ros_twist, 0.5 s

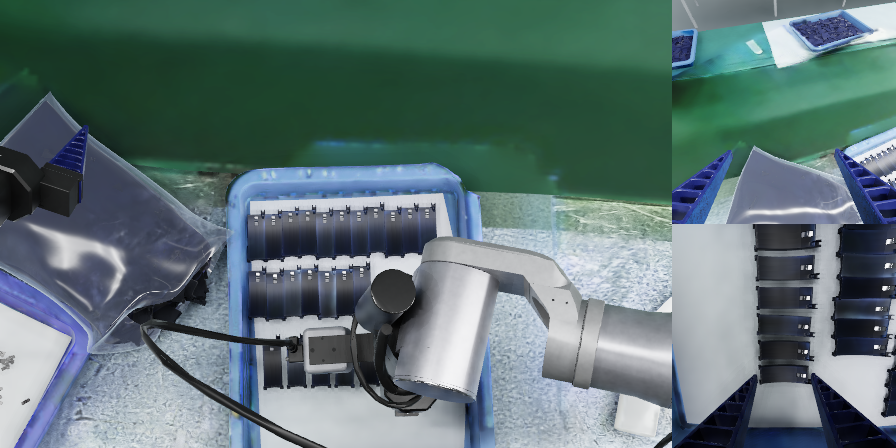R 279 -30 29, -2 17 -98, 99 10 0, 56. L 445 309 265, 80 -24 -55, -28 -96 1, 103. Camera 134 24 1156, 25 1 -97, 5 -100 0

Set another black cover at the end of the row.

right_twist: {linear: {x: 0.000, y: -0.001, z: -0.009}, angular: {x: 0.00, y: 0.00, z: 0.00}}
right_gripper: {position: 0.044}
left_twist: {linear: {x: 0.000, y: 0.000, z: 0.000}, angular: {x: 0.00, y: 0.00, z: 0.00}}
left_gripper: {position: 0.103}
